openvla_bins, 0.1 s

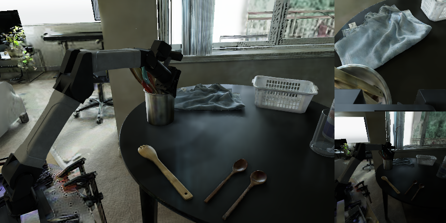R 19 -70 953, 49 30 82, 77 28 -57, 26. Camera 518, -2 -89 -46

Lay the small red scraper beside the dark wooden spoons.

128 128 128 128 128 128 92
